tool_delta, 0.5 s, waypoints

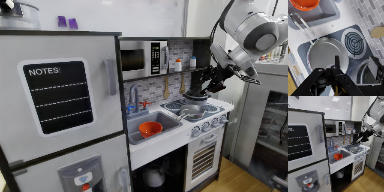R 256 186 627, -57 72 41, 0 -49 87, 53. Camera 325, -1 32 95, 100 4 0

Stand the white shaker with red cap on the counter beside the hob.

R548545469466518568506
